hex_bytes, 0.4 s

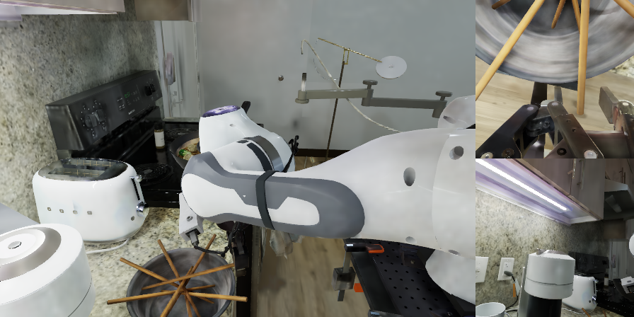R 1 472 488, 8 100 1, -18 0 98, 44. Camera 491, 0 41 91, 100 0 0

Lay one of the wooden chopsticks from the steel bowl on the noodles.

8047F87FF800800800812
